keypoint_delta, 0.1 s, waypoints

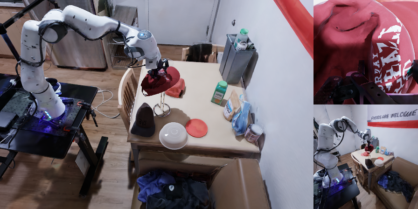R 39 898 987, 28 95 16, 78 -32 54, 65. Camera 1253, 1 77 64, 100 -1 0

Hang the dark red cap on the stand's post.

R514540505537486527475507487
